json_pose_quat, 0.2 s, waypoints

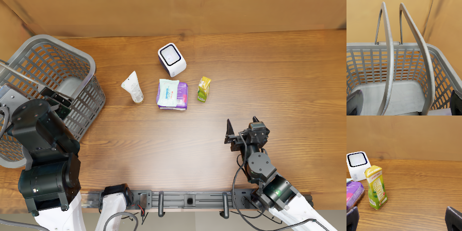R 247 -169 197, 98 9 -17, 9 -100 0, 85. L 227 386 440, 65 70 -30, 75 -65 12, 80. Camera 28 35 899, 33 3 -94, -1 -100 -4
{"right": {"position": [0.247, -0.169, 0.197], "rotation": [0.028, -0.765, -0.037, -0.643], "gripper": 0.085}, "left": {"position": [0.227, 0.386, 0.440], "rotation": [0.203, -0.717, -0.368, -0.556], "gripper": 0.080}}

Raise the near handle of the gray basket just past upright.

{"right": {"position": [0.247, -0.168, 0.197], "rotation": [0.029, -0.765, -0.038, -0.642]}, "left": {"position": [0.212, 0.393, 0.457], "rotation": [0.219, -0.688, -0.393, -0.570], "gripper": 0.081}}
